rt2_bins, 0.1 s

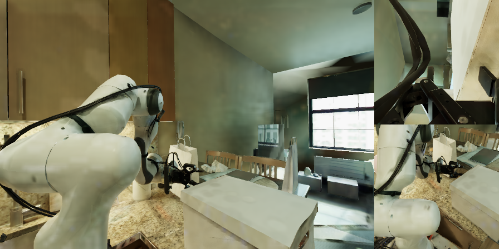R 551 41 278, 23 -97 6, -2 -6 -100, 58. Camera -105 -348 547, 81 59 0, 59 -81 -2

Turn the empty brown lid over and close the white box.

0 126 133 131 128 128 128 79
